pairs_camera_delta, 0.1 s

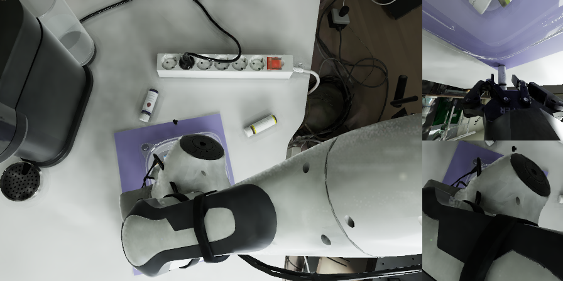R -141 249 716, -37 71 60, 84 53 -11, 56. Camera 798, 0 -20 -98

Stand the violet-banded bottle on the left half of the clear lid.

position x=+1 y=-3 z=-7 rotation rx=-0.2 ry=-0.3 rz=+0.0
